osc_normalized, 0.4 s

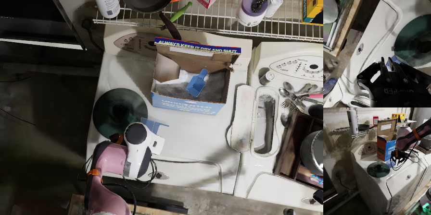R 378 2 86, 1 -1 -100, 81 58 0, 21. Camera 256 -96 1401, 21 4 -98, 17 -98 0

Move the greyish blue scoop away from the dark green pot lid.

[0.113, -0.027, 0.145, -0.100, -0.071, -0.399, -0.82]
